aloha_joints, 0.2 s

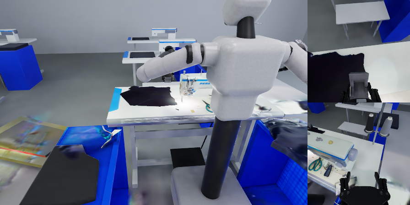R joints -54 29 79 -126 33 43 67, 259 -432 277, 77 30 -57, 36 -93 -2, 70. L joints -50 45 51 -91 -116 58 61, 537 241 125, 42 -4 -91, -10 -100 0, 50. Camera -759 459 645, 87 -7 -48, -8 -100 0
[-0.865, 0.780, 0.883, -1.584, -2.020, 1.004, 1.065, 0.71, -0.936, 0.500, 1.374, -2.195, 0.574, 0.744, 1.172, 1.00]

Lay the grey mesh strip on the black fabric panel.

[-0.833, 0.805, 0.902, -1.625, -2.024, 0.936, 1.079, 0.55, -0.936, 0.500, 1.374, -2.195, 0.574, 0.744, 1.172, 1.00]
